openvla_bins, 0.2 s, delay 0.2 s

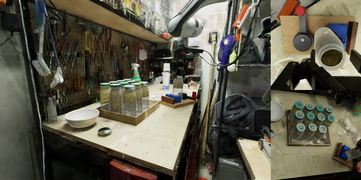R 273 -81 843, 2 98 19, -85 11 -52, 64. Camera 262, -1 -98 -19

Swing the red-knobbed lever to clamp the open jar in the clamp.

139 119 122 128 128 128 186
